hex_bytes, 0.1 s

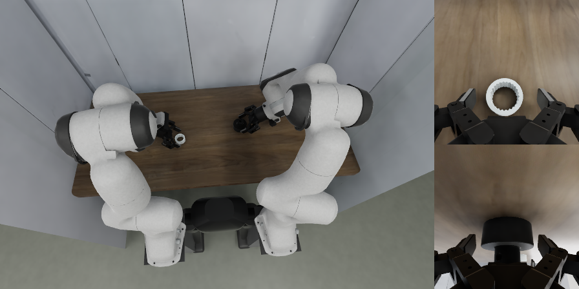R 109 1015 658, -76 64 -5, 7 0 -100, 85. L -208 1015 576, 64 77 4, 7 0 -100, 85. Camera 1039, -1 88 47, 100 2 0

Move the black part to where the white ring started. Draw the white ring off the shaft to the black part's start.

7867FE74C80080080001185C7FD7387FD7F7801009
